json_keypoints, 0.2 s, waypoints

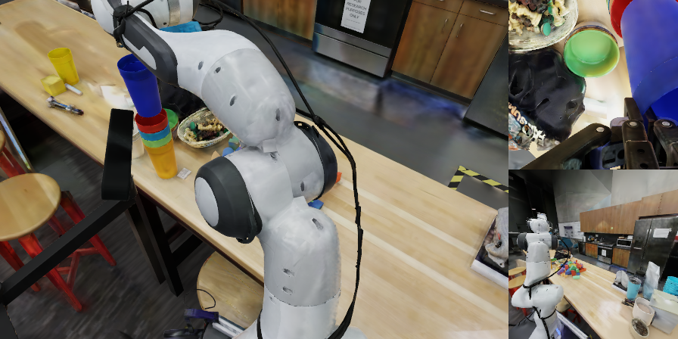R 431 581 390, 16 33 -93, -84 54 4, 5. Camera -196 -18 871, 61 31 -73, 44 -90 -1
{"arm": {"points": [411.8, 541.4, 501.3, 441.9, 574.9, 389.4, 421.1, 588.1, 390.5]}}

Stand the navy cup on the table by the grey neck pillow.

{"arm": {"points": [410.6, 520.6, 499.0, 438.8, 555.1, 387.2, 421.9, 565.8, 388.0]}}
